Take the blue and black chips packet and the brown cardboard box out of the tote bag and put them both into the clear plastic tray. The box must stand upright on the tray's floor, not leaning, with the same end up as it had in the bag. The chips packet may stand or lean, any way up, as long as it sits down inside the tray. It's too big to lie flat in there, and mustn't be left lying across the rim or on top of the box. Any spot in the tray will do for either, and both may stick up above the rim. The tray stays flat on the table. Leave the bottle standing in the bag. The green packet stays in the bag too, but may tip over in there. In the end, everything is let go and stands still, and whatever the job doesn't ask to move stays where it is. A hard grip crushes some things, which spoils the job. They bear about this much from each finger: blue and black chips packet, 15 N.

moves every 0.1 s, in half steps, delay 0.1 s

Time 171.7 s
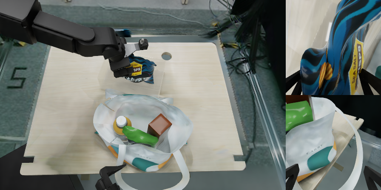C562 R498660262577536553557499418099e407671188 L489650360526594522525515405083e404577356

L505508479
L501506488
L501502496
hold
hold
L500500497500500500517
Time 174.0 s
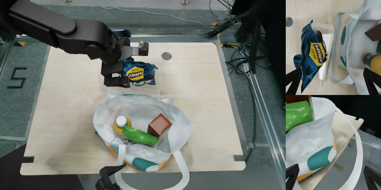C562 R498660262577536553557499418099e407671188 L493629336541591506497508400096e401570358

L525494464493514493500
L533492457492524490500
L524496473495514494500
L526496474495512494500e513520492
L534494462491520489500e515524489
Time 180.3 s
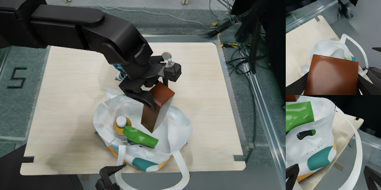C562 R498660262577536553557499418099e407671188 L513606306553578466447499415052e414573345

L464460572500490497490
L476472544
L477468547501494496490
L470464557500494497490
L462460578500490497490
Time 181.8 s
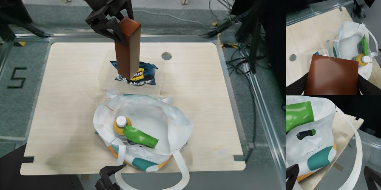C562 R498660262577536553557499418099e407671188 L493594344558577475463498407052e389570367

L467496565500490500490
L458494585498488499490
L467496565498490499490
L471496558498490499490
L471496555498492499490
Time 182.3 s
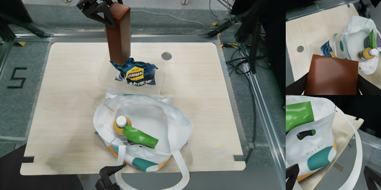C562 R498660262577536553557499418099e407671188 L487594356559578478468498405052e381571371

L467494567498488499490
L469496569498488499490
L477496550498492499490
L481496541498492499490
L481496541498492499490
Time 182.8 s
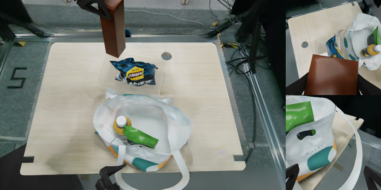C562 R498660262577536553557499418099e407671188 L482593364560577480471498404052e376571373

L480496542498492499490
L483496542498492499490
L484498537498492499490
L484498537498492499490
L484496537500492500490
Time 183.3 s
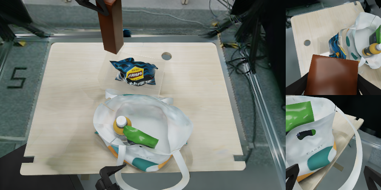C562 R498660262577536553557499418099e407671188 L480593368561577481473498404052e374571373

L485496536500494500490
L487496530
L489496526498494499490
L490496525498494499490
L491496523498494499490
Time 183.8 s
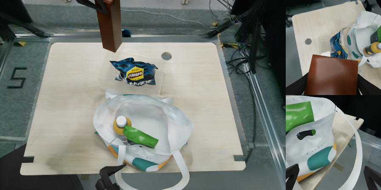C562 R498660262577536553557499418099e407671188 L479594370560578482473498404052e374571374

L491494523498494499490
L492496519
L496498509
hold
hold
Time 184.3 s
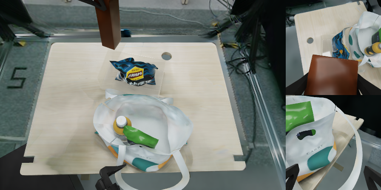C562 R498660262577536553557499418099e407671188 L478593372561577483476497403051e372571374

hold
L492518511500498500490
L486538524500496500490
L482564526500496500490
L486578517
L489570502500500503490
L494568491
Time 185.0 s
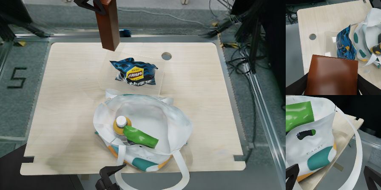C562 R498660262577536553557499418099e407671188 L475604379563576484480496402051e369576376

L499572487
L498566486503504502490
L495574487502504504490
L496574488e501544498
L498568489e502542497
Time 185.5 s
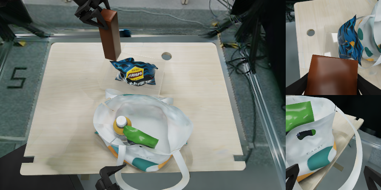C562 R498660262577536553557499418099e407671188 L475619379563576485481497402051e368583376

L501570484
L506560487
L504556491
L504542491
L506540485
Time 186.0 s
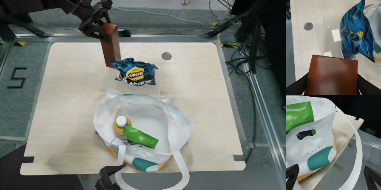C562 R498660262577536553557499418099e407671188 L474633380564576485481496402051e367591376

L509536484
L510536482
L509536480500506503490
L509528480500506503490
L511522481
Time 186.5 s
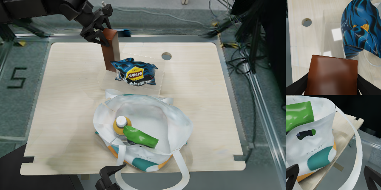C562 R498660262577536553557499418099e407671188 L474640380563576485481496402051e367593376

L510522482
L509526480
L509528480
L509524480
L509516480
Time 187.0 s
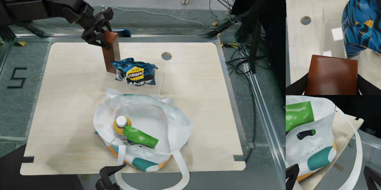C562 R498660262577536553557499418099e407671188 L474643380563576485481496402051e368595375

L509512480
L508510481
L509510480
L511510481
L509510480
L509506484
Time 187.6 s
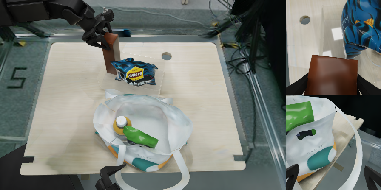C562 R498660262577536553557499418099e407671188 L474644379563576485480497402051e369595375

L503504492
Le498510499
hold
L502498497
hold
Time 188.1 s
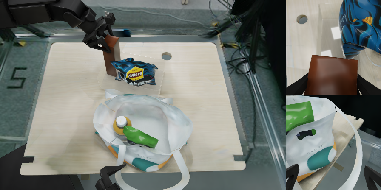C562 R498660262577536553557499418099e407671188 L475646378562577484479497402051e369596374

hold
hold
hold
hold
hold
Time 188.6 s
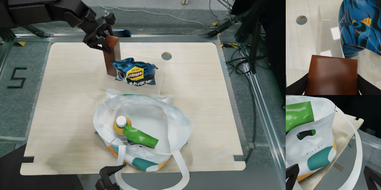C562 R498660262577536553557499418099e407671188 L475645378562577484479497402050e369596374

hold
hold
L500500500500500500526
L501500498500500500526
L500500500500500500517
hold
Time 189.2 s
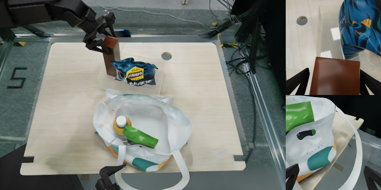C562 R498660262577536553557499418099e407671188 L475645378563576484479497402074e369597374

hold
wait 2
L485482504
L471460507
L453430511
L441410525
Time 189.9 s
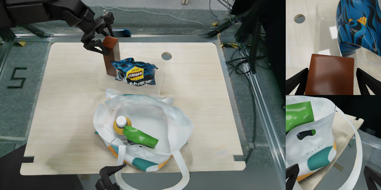C562 R498660262577536553557499418099e407671188 L472643377561578482478495403075e367596375

L442400528503498495500
L444404517503500495500
L450418512503502495500
L455428512
L471454509e469494503
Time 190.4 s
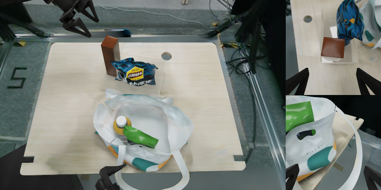C562 R498660262577536553557499418099e407671188 L460625381561577483479495402075e354589379

L487476505e483502500
L494492501
L492504497
L491504499
L492502497
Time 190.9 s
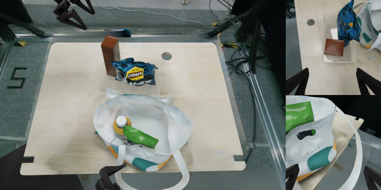C562 R498660262577536553557499418099e407671188 L458619382563576484479496402075e351588379

L492502501
L492502504
L494502505
hold
hold
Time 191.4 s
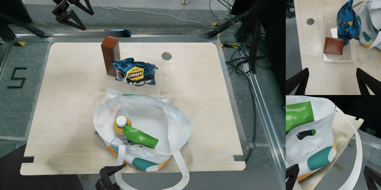C562 R498660262577536553557499418099e407671188 L457619382563576484479497402075e350588379

hold
hold
hold
hold
hold
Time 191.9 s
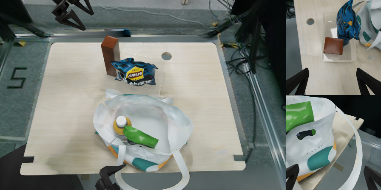C562 R498660262577536553557499418099e407671188 L457619382563576484479497402075e350588379

hold
hold
hold
hold
hold
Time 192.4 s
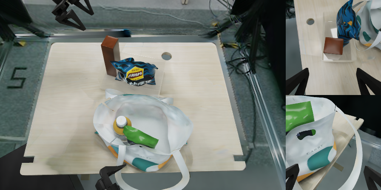C562 R498660262577536553557499418099e407671188 L457619382563576484479497402075e350588379

hold
hold
hold
hold
hold
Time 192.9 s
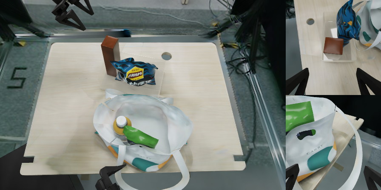C562 R498660262577536553557499418099e407671188 L457619382563576484479497402075e350588379

done
